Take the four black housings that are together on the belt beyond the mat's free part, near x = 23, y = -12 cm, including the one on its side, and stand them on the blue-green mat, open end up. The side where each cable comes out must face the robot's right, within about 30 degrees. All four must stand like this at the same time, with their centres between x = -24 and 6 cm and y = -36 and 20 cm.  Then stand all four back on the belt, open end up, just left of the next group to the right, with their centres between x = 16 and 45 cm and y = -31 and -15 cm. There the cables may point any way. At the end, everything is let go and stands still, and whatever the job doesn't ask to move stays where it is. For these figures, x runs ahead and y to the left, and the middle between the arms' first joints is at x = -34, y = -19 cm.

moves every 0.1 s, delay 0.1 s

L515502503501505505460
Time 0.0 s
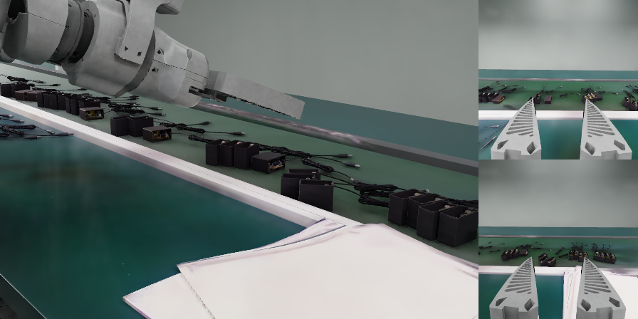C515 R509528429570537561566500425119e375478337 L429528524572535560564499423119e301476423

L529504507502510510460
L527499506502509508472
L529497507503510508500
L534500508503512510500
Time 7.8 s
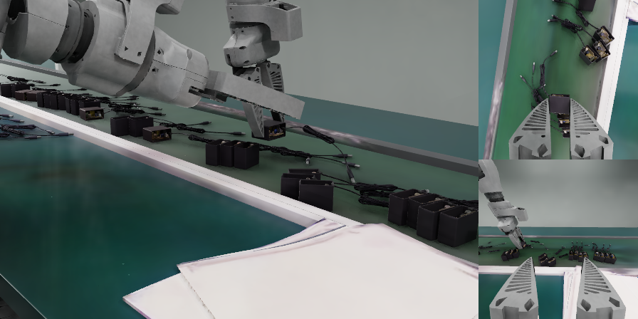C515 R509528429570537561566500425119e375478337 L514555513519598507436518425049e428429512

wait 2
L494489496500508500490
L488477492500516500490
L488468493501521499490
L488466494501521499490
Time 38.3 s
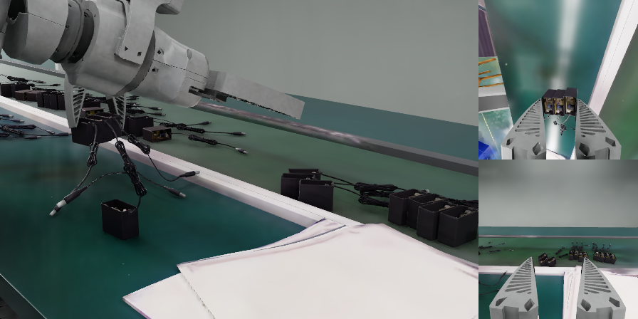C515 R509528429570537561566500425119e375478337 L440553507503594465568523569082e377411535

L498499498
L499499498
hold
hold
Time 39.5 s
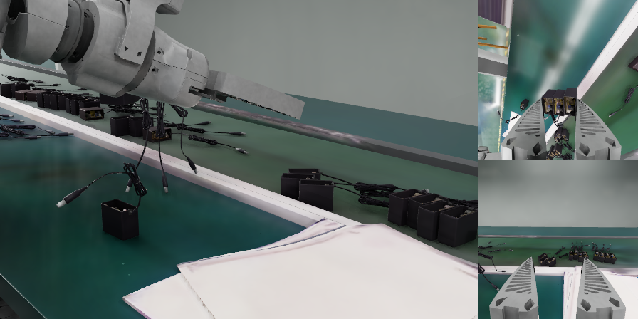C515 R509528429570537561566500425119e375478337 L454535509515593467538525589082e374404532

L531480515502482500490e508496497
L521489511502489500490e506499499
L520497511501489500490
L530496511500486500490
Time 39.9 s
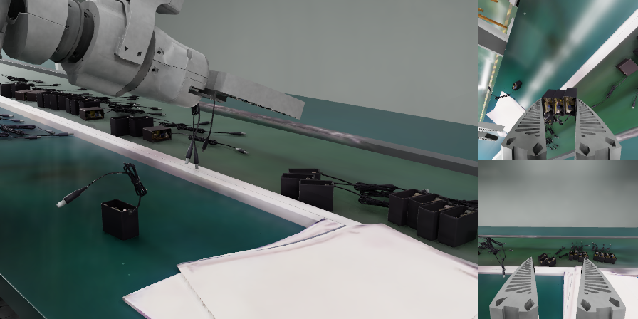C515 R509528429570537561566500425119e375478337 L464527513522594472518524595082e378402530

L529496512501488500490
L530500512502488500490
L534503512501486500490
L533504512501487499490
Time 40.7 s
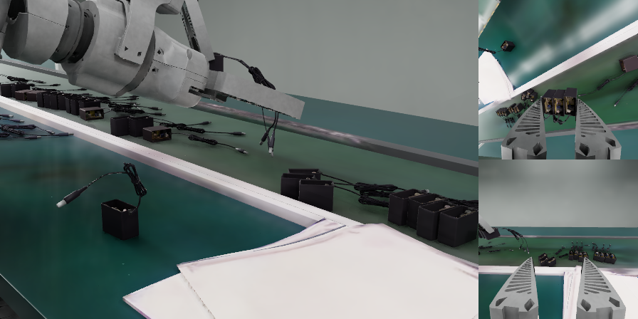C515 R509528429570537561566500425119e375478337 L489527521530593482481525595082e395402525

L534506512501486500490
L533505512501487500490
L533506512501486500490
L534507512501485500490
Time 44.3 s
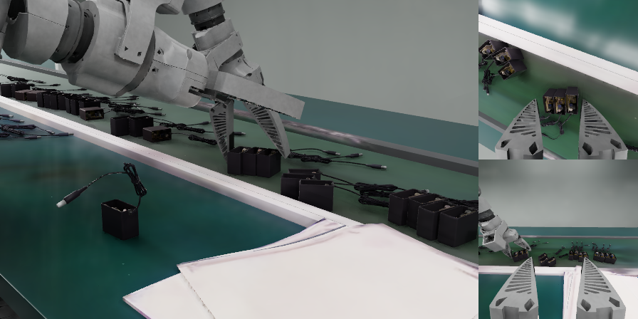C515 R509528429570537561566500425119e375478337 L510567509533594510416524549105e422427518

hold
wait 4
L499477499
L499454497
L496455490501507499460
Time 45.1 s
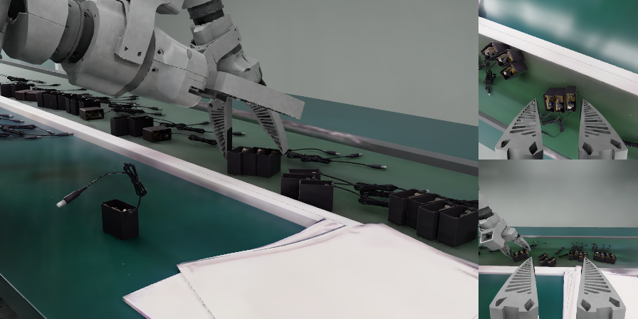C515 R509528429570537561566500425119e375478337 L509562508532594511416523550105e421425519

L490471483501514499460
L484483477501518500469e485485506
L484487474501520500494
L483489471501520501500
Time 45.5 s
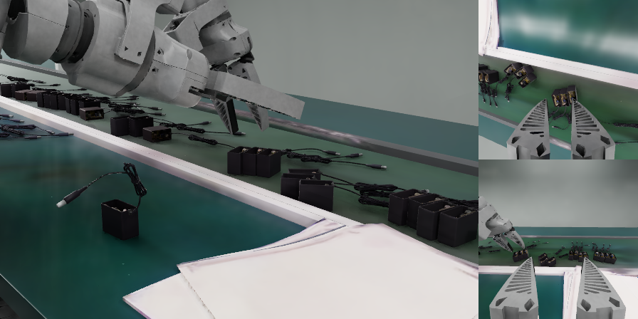C515 R509528429570537561566500425119e375478337 L505552501535594506428522566056e416415520

L483489471502520500500
L483490472502520500500
L482490471501520500500
L482491471501520500500e492493502
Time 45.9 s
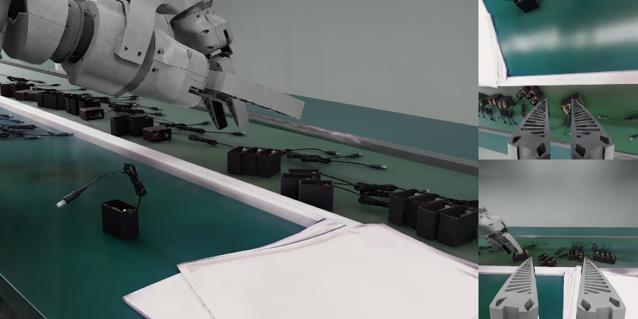C515 R509528429570537561566500425119e375478337 L498548490535594499449520584054e412410520

L481493472501520501500e493495502
L481495471501519501500
L482496470501520501500
L482497470502520501500
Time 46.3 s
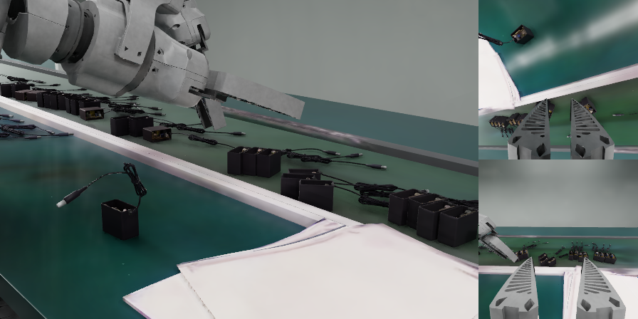C515 R509528429570537561566500425119e375478337 L492546479533594492474517595054e411407520

L481498470502520501500
L480500469501521500500e502499498
L480502470501521501500e503501498
L479505470501520502500
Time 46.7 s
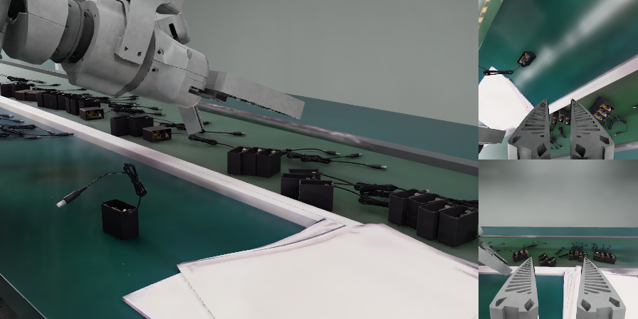C515 R509528429570537561566500425119e375478337 L486545467530594486502514599054e412405517

L479506470501520501500
L478507470501520501500
L478508470502520502500
L478509470502520502500
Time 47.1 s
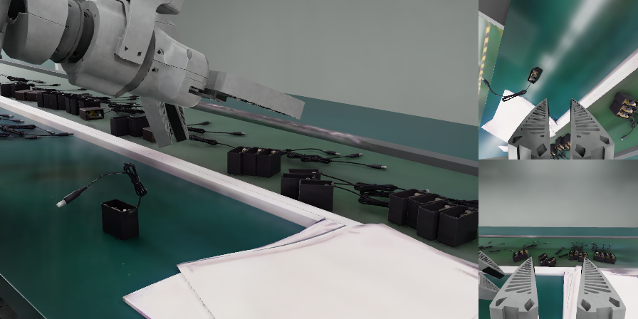C515 R509528429570537561566500425119e375478337 L479547455525595481529512595054e415406515

L478510470502520501500e514508492
L479510472501519501500e513510493
L480509476501516502500
L484507481501512502500
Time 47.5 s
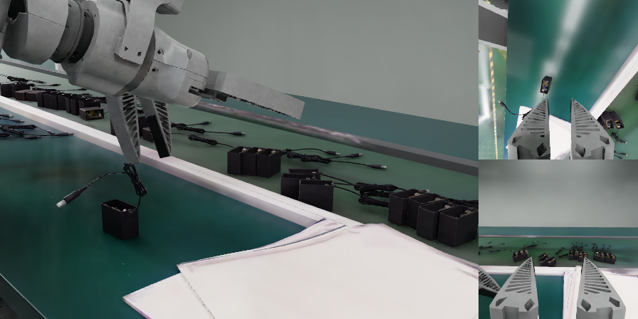C515 R509528429570537561566500425119e375478337 L472550444519595477553509584054e420408511

L490504490501507502500
L492503492500506501500
L493503491500507501500
L491503490500506501500
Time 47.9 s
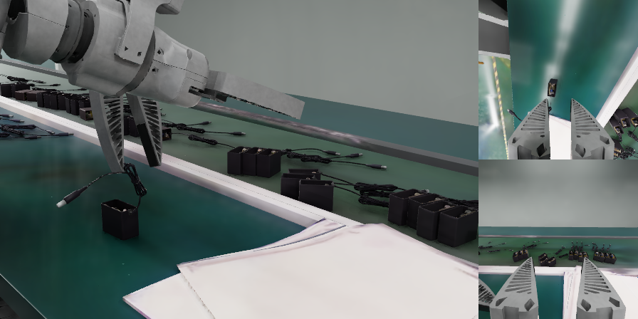C515 R509528429570537561566500425119e375478337 L469552439516596476562509578054e423408508

L493503493501505501500
L494502494501504501500
L494502495500504501500e503504500
L495502496500504501500e502505501
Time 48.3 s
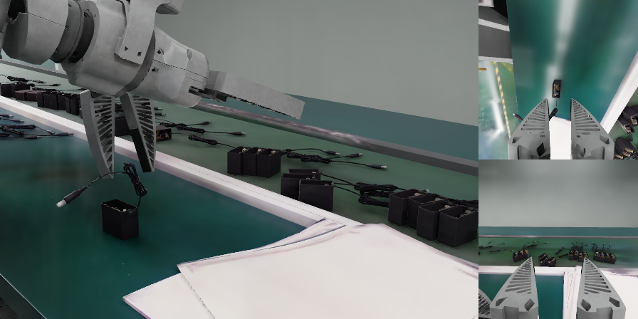C515 R509528429570537561566500425119e375478337 L467553436514596476567508574054e424409506

L495502496500503501500
L495502495500503501500
L496501497
L497501499
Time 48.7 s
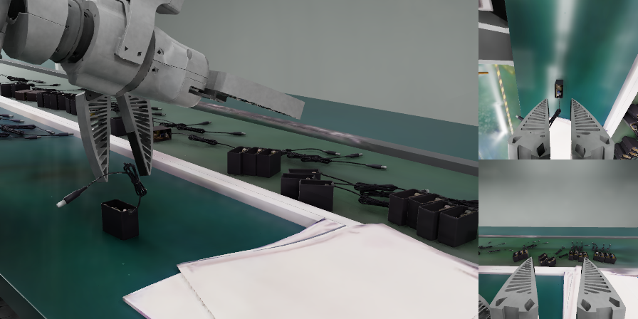C515 R509528429570537561566500425119e375478337 L466553435513596476570509571054e425410506

hold
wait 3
L497515501
L495530501
L496522499
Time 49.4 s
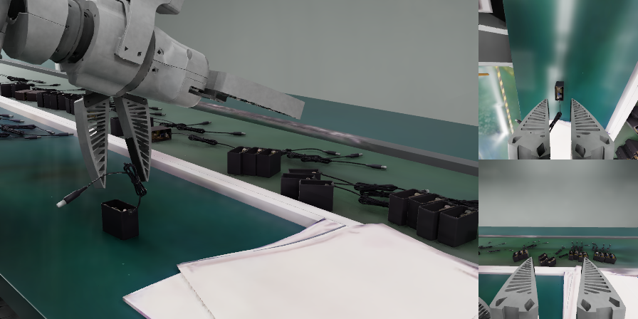C515 R509528429570537561566500425119e375478337 L465557435512596476571509570054e426412506

L499515498
L502517500
L501517500
L501513499
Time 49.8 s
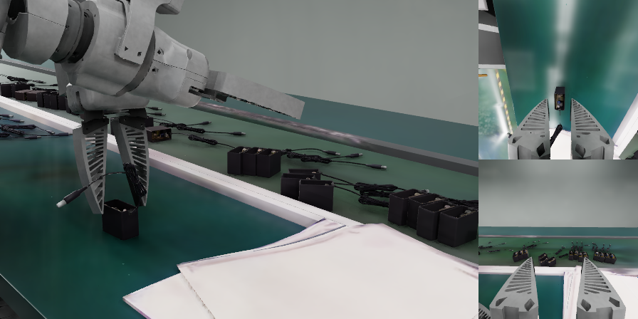C515 R509528429570537561566500425119e375478337 L464565435511596476571509570054e429418506

L501509500
L501507500
L502504500
L502502501
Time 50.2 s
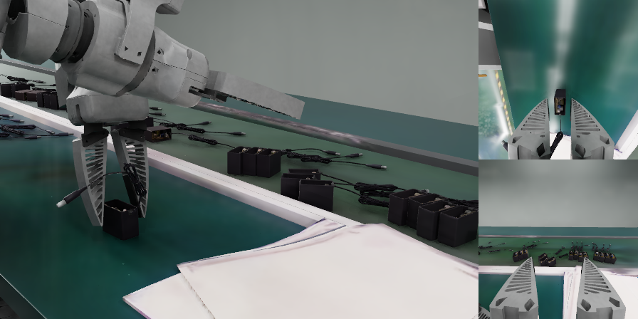C515 R509528429570537561566500425119e375478337 L464568434511596475571510570054e430421506

L502501501500500499460e499505504
L501501501500500499460e499504504
L500501501500500500477
L499501501501500500486
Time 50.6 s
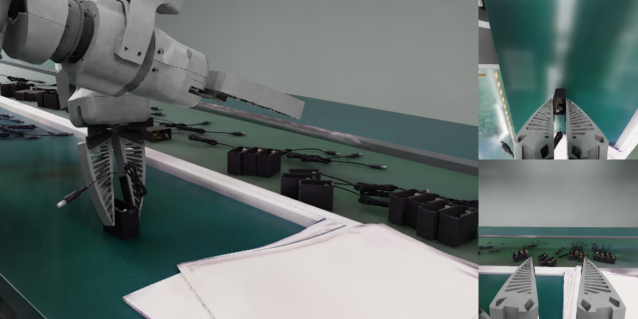C515 R509528429570537561566500425119e375478337 L464568434512596475571509570028e430422506

L499501501501500500486
L499500501500500500486
L499485501
L499471501
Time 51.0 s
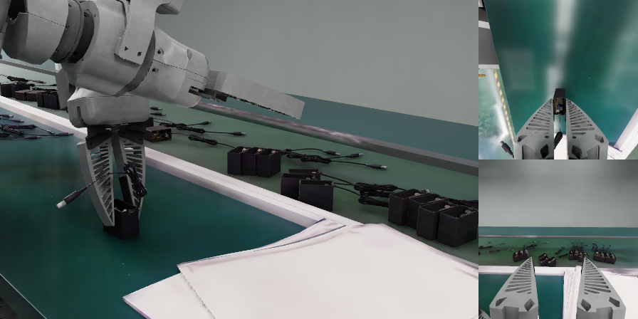C515 R509528429570537561566500425119e375478337 L464568434512596476571509570028e430421506

L500462501
L500462503
L501477503
L501492503e496498504
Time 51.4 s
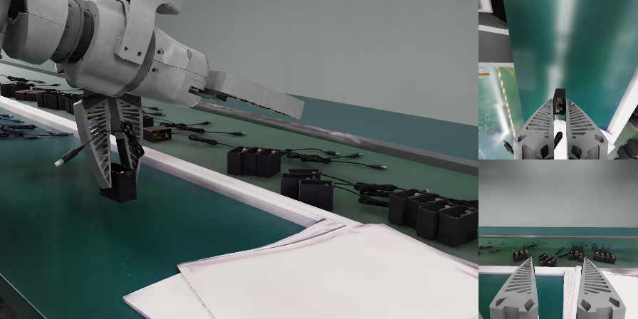C515 R509528429570537561566500425119e375478337 L464555434512596475571509570028e426412507

L498498500e499504504
L499500500
hold
hold
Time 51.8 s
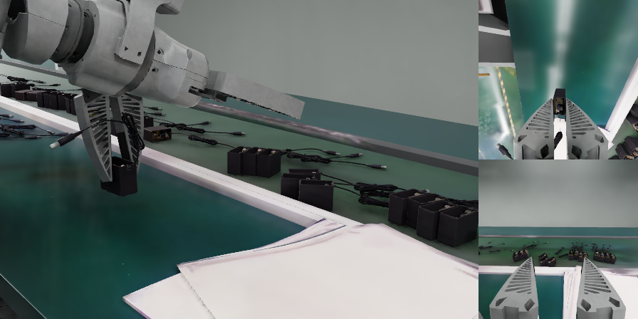C515 R509528429570537561566500425119e375478337 L464554435512596475571509570028e425412508

hold
hold
hold
hold
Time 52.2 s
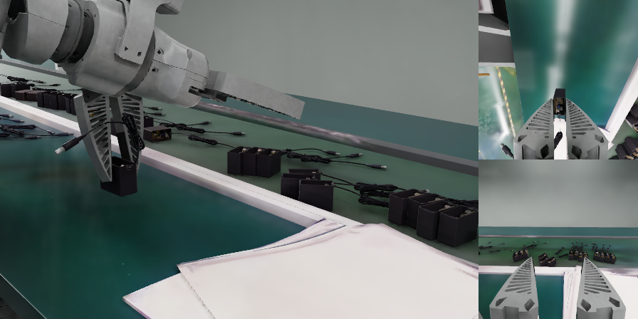C515 R509528429570537561566500425119e375478337 L464554435512596475571509570028e424412508

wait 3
L509492509500492500490
L517484518500483500490
L526479523500480499490
L528478523500480499490
L529479524501479499490
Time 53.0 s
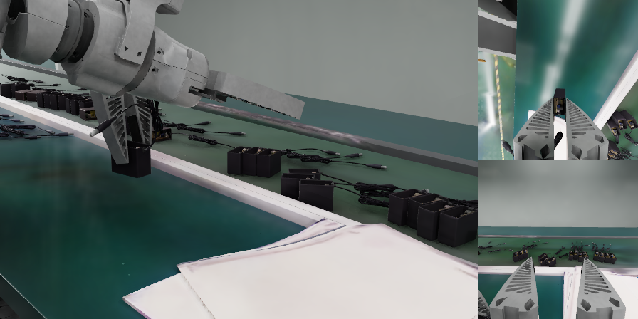C515 R509528429570537561566500425119e375478337 L469548441515596478554510583028e421409510

L529481524501479498490
L529484526501480498490e491497508
L529486527500480499490e492501509
L529491526499482499490
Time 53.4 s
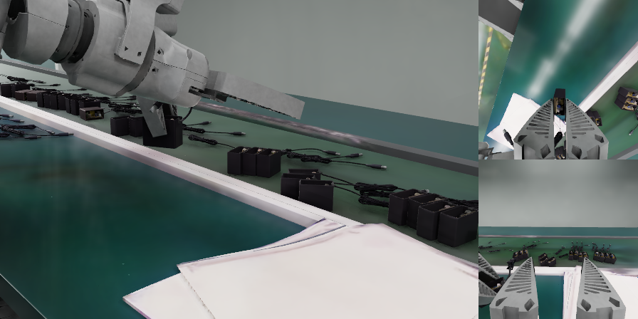C515 R509528429570537561566500425119e375478337 L479541451521597485529509595028e417405512

L530494527500484499490
L527497526500486499490
L527499525500487499490
L527502526500486500490
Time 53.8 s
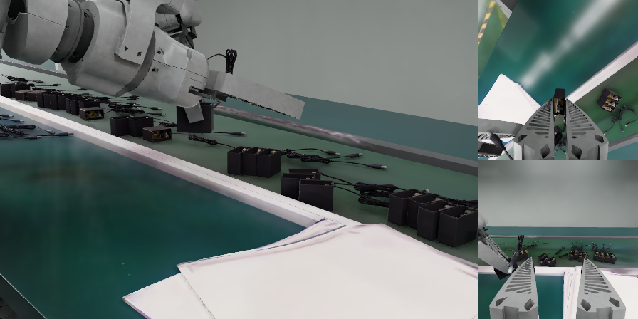C515 R509528429570537561566500425119e375478337 L489539461525596489508509599028e417406513

L528503527501486500490
L528503527501486499490e506514504
L528503527500486499490e506515505
L526504526499486500490
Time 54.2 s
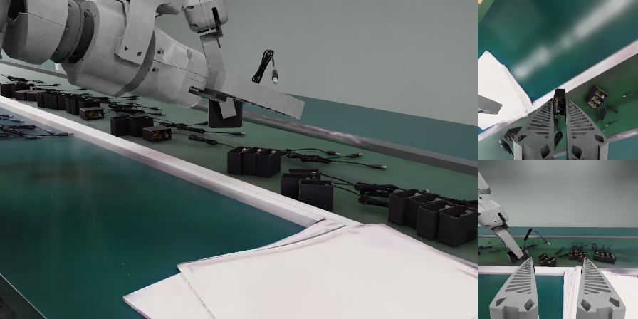C515 R509528429570537561566500425119e375478337 L500539472526596495489508599028e419409513

L527503527500486500490
L528504527500486500490
L527504527500486499490
L527504527501486499490
